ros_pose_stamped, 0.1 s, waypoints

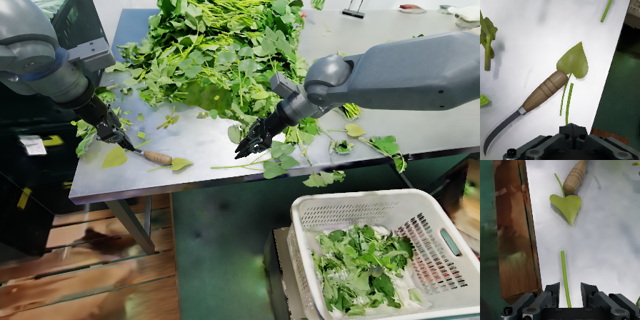R 522 -14 59, 0 61 -79, 100 -6 -5, 24. L 487 246 122, 14 -22 -97, -91 -42 -4, 1. Camera 105 41 556, 62 -10 -78, -7 -100 7
right_pose: {position: {x: 0.5217, y: -0.0139, z: 0.0586}, orientation: {x: -0.696, y: -0.643, z: -0.215, w: 0.237}}
right_gripper: {position: 0.0240}
left_pose: {position: {x: 0.4870, y: 0.2457, z: 0.1220}, orientation: {x: 0.833, y: -0.538, z: 0.120, w: 0.055}}
left_gripper: {position: 0.0009}

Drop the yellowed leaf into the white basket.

right_pose: {position: {x: 0.5191, y: -0.0273, z: 0.1031}, orientation: {x: -0.747, y: -0.504, z: -0.283, w: 0.329}}
right_gripper: {position: 0.0251}
left_pose: {position: {x: 0.4968, y: 0.1887, z: 0.1478}, orientation: {x: 0.849, y: -0.493, z: 0.173, w: 0.074}}
left_gripper: {position: 0.0004}
